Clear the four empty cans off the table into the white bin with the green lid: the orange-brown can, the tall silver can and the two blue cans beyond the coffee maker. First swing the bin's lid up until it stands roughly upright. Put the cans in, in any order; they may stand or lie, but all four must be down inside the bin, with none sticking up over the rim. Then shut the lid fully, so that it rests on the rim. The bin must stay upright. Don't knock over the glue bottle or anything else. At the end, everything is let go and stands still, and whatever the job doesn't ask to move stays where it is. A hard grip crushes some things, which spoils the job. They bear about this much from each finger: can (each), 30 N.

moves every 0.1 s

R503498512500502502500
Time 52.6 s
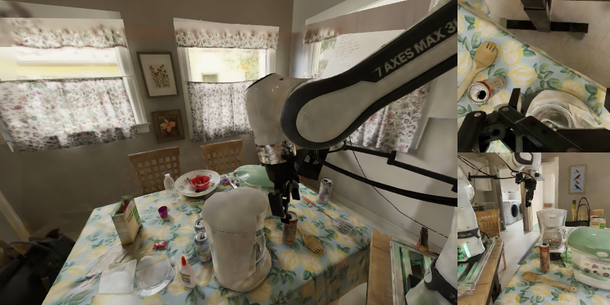C521 R537580338525597497441513420088e621468296

R505497525499504504500
R508495538499506506500
R510493548498506507500
R512492551499506508500
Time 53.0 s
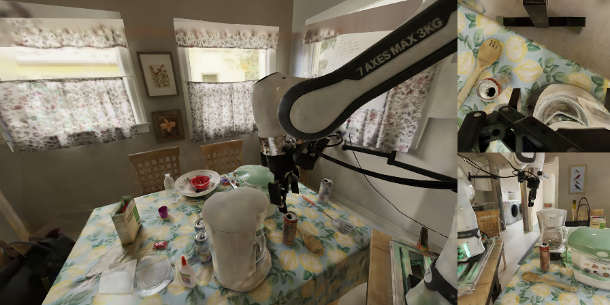C521 R539579348521598494436509424088e622468297

R508493538499504506500
R508493537499504506500
R507492538499505507500
R508492544499506508500
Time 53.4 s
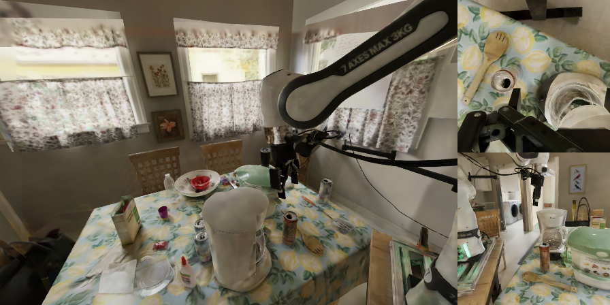C521 R542577359515599492431504428088e622468299

R506494536499505506500
R506494538499505507500
R504495539498505507500
R505495545498506508500
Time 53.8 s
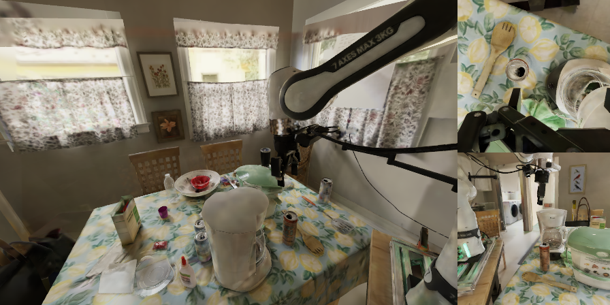C521 R545575370509599491427500432088e622468300

R504496537498504507500
R504496539498505507500
R504496540497505507500
R505494545497506508500
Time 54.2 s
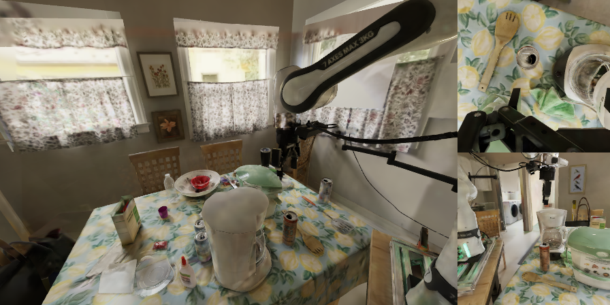C521 R547574382503599489423495436088e620468304

R503496538498505507500
R504496540498505507500
R503496542498505507500
R504494547498506508500
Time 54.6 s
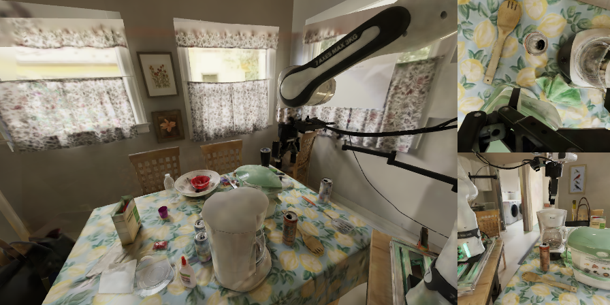C521 R550572393496599487420489441088e618468308

R503496539498505507500
R504496541498505507500
R505496543498505507500
R506494548498506508500
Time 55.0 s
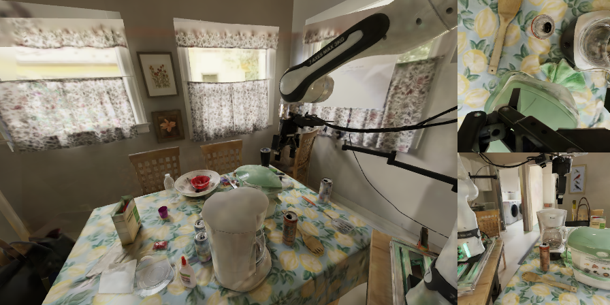C521 R552571404489598487417483446088e616468314

R505495539498504507500
R505495541498505507500
R505495541498505507500
R506494546497506507500
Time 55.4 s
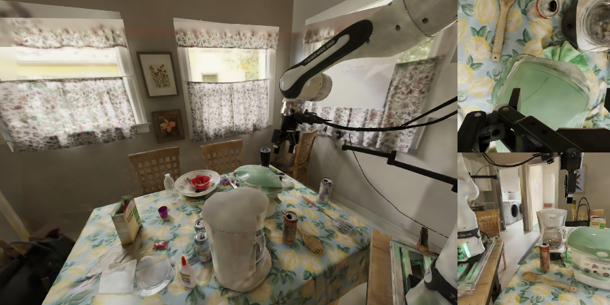C521 R554569416482597487415478452088e613470320

R506495537497504506500
R506495536497504506500
R505495533497503505500
R505495531497503505500
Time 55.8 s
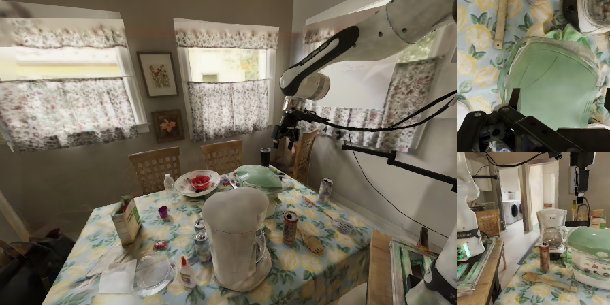C521 R556568427476596488414473457088e610471326

R505495528497502505500
R504496524497502505500
R502496516497501503500
R502497513497500503500
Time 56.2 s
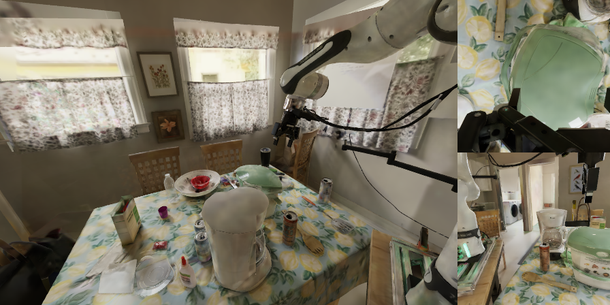C521 R557567434473595488413470460088e609473330

R501496510498500503500
R501496510498500503500
R503497510498500503500
R503497510497500503500
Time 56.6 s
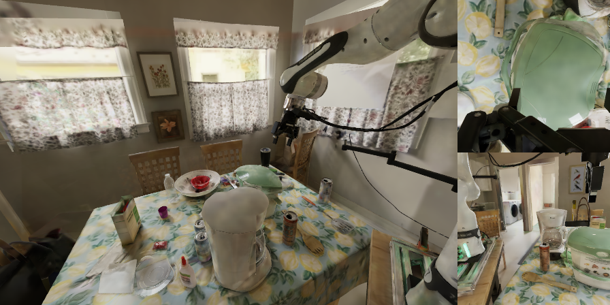C521 R557567436471595488413469461088e608474333

R503497510497500503500
R502497508498500503500
R501498505498500502500
R501498502
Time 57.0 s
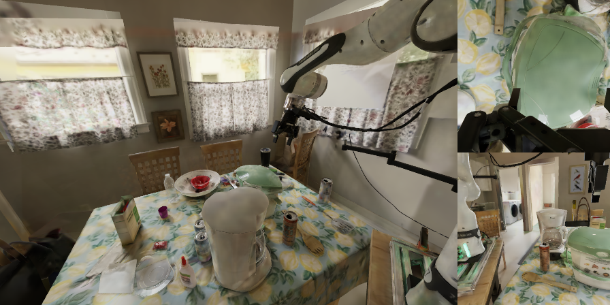C521 R558567439470595488413468462088e607475334

R501498500
R501498500
R501498499
R501498500
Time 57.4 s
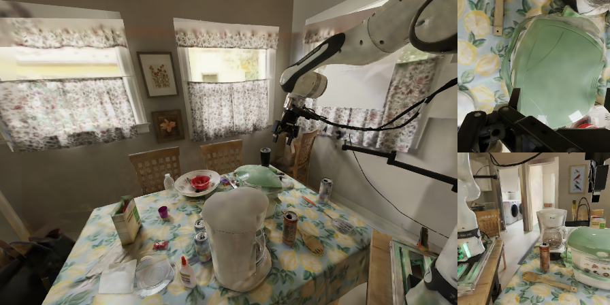C521 R558566439470594487413467462088e607475335

hold
hold
hold
hold
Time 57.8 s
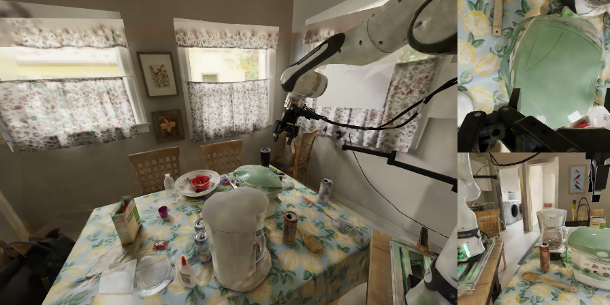C521 R558566439469594486414466462088e607475335

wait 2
R500509504499501504500
R501519508497502509500
R504532514495504513500
R507542519494505516500
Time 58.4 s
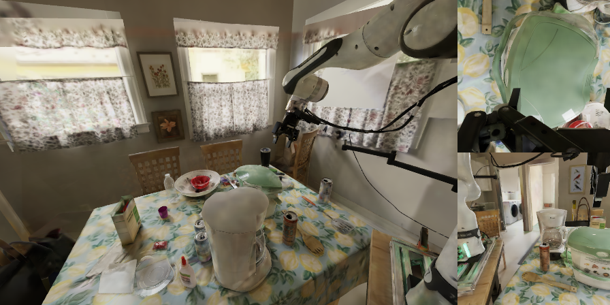C521 R558571441459590483417456466088e607477339

R506540518495504514500
R505542520495504515500
R502541520495504516500
R500536518495504515500
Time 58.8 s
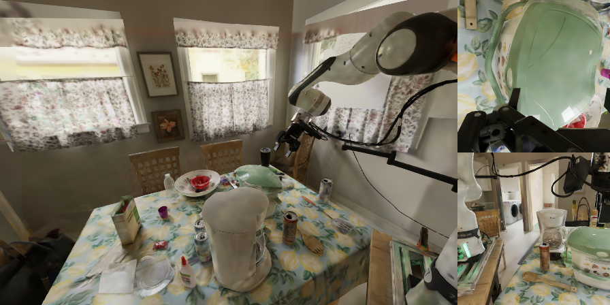C521 R560583446444581481424441472088e607483349

R499538518494504516500
R496540517494504517500
R495537515494503516500
R492541512494503516500
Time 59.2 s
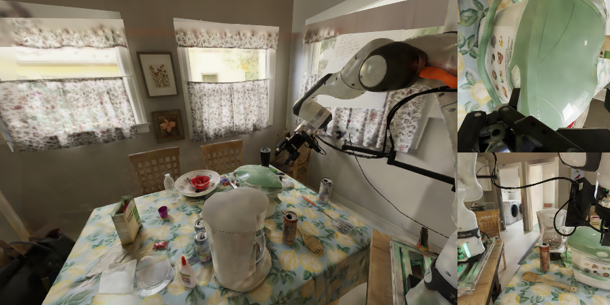C521 R560594450430569479435427479088e607491359

R488543509494502516500
R488534507495501513500
R484535503496501512500
R479535500496500512500
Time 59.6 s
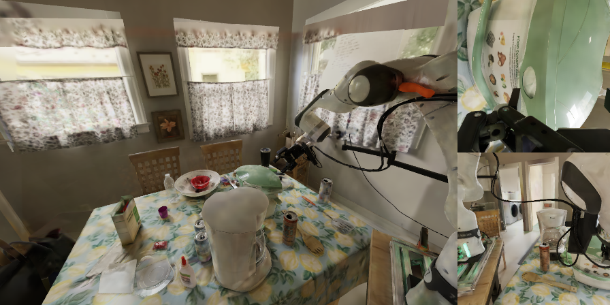C521 R556606451421557478446418484088e609500367

R483525499497500509500
R482521497497500506500
R482516497498500504500
R480509495
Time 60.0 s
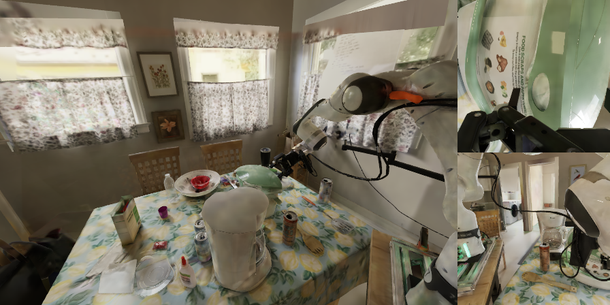C521 R551613451417550476452414485088e608506371

R480506494
R487496495
R494487498500501498500
R499476499500501496500
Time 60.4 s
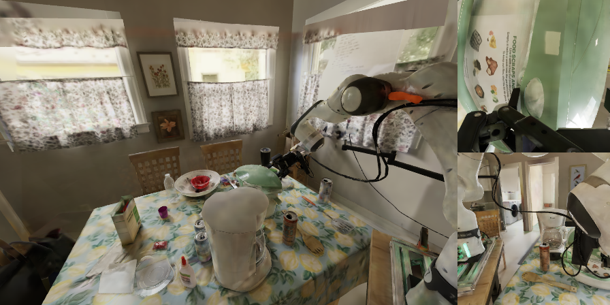C521 R547612450416549475454413485088e608506372

R501465498500502495500
R499452496500502491500
R498445492500501488500
R494440486501501482500
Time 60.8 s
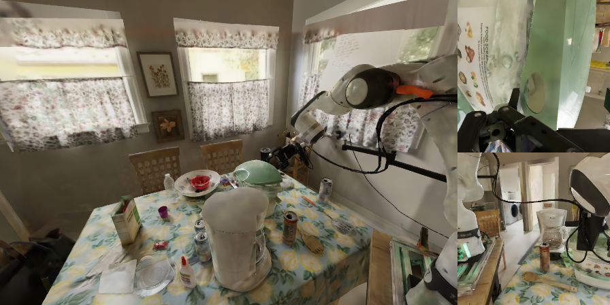C521 R546599453417552477451414483088e608500367

R489439481502501478500
R482441478504502474500
R478443477505503472500
R473448475506503471500
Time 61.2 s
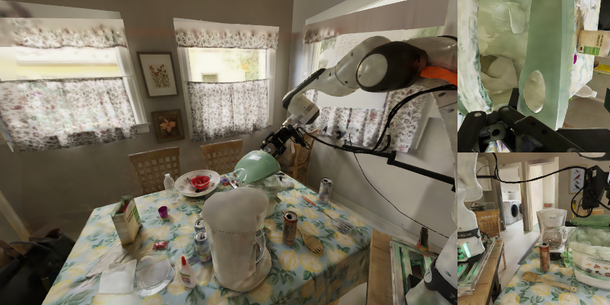C521 R539580451430568479436427478088e604490356

R470453475507504470500
R467459476507504470500
R464463478508505470500
R464470482508505472500
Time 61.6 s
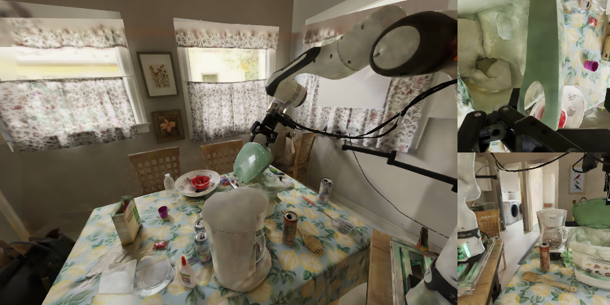C521 R527567444451586483419448473088e599483346

R464475487508505474500
R469482492508505478500
R469486494508504480500
R470489495507504481500
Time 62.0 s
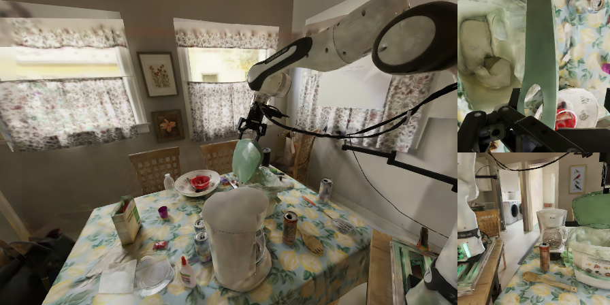C521 R515560439469594490410467471088e593482342

R474493497505504483500
R475496498505503485500
R478498500505503487500
R482499501504503488500
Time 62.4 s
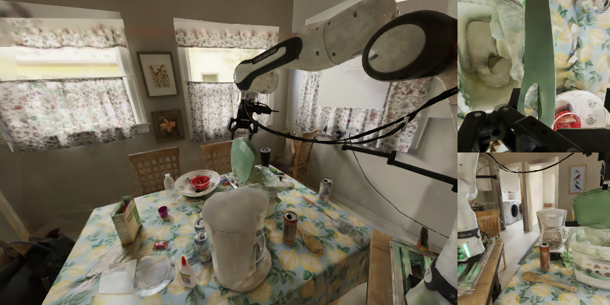C521 R507558437480598493407479470088e588485342

R485499501504503489500
R487499502504503490500
R490499503504503491500
R491499503504504492500
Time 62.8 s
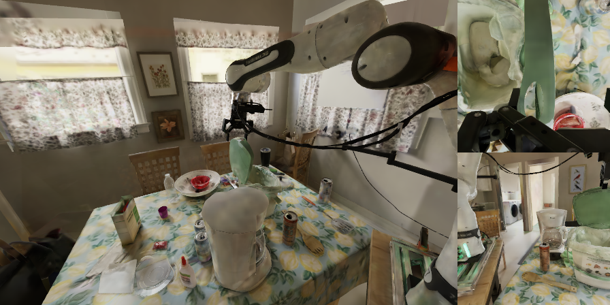C521 R502558436486599494406485470088e584488344

R492499503504504493500
R492499502504503493500
R493499502504503493500
R496499502504503494500
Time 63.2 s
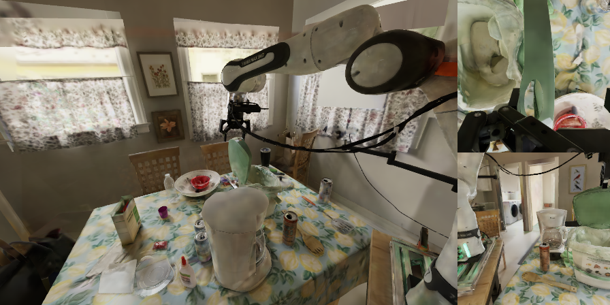C521 R500558435489599495405488470088e582490345

R498499503504503495500
R501499503504503495500
R502499503503503496500
R502499502503503496500
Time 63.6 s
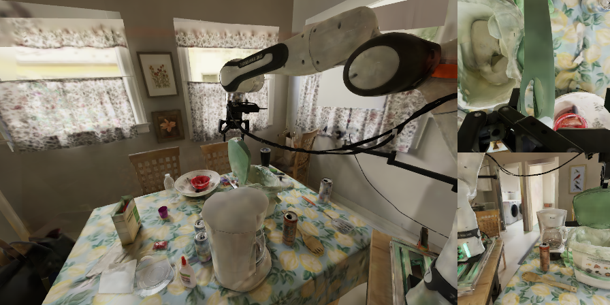C521 R499558435490599495405489470088e581491345

R502499502503503496500
R501499501503502497500
R500500500502502498500
hold
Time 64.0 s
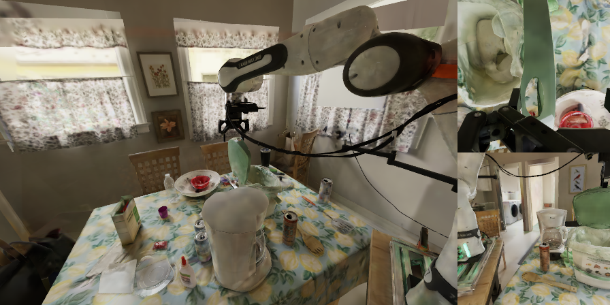C521 R499558436493600498404493472088e580491344

hold
hold
hold
hold
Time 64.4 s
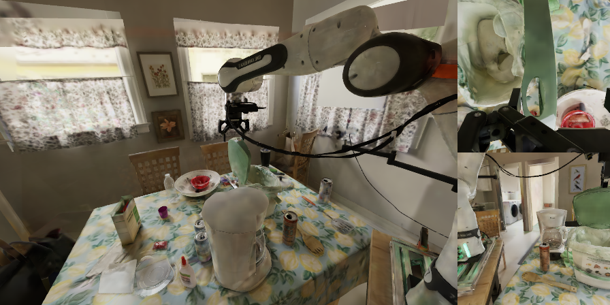C521 R500558436493600498404493473088e580491344

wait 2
R505492502
R511483504500500499500
R521476505500497500500
R529471504500494500500
R540478502500490500500
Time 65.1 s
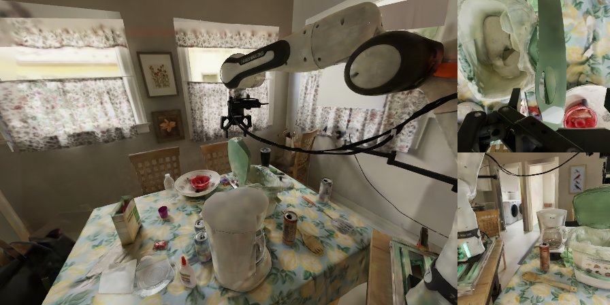C521 R504553439494600500404494472088e582489344

R548486500500486500500
R552495497499485500500
R555502494499484501500
R555506494500483501500
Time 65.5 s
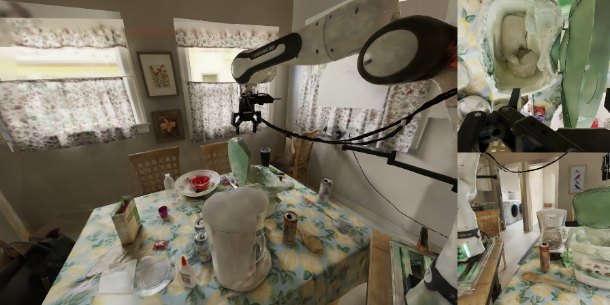C521 R517551441495600499408495461088e588485342

R554507494501483502500
R540505493501487502500
R539505493501487503500
R541506494502486503500
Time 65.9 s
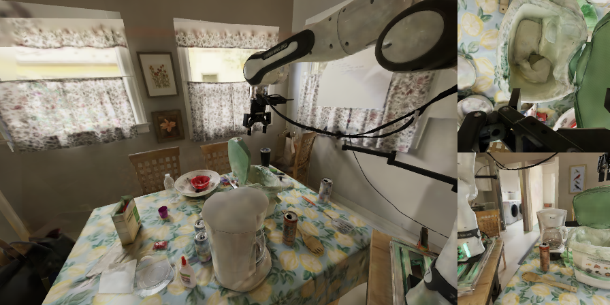C521 R530553441495600498413495450088e594481339

R546508495502484503500
R537506495502487502500
R539506495502487502500
R540506496502486502500
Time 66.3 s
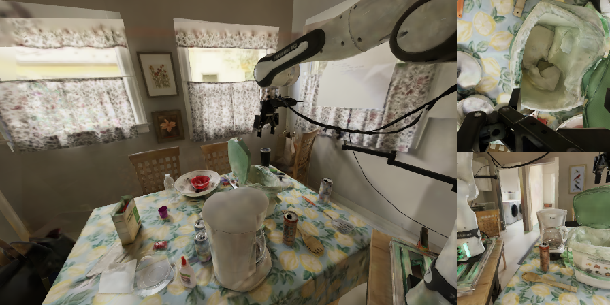C521 R541556442495600497419494441088e599478337

R545507497502485503500
R536505497502488503500
R538505497503488503500
R538506496503486503500
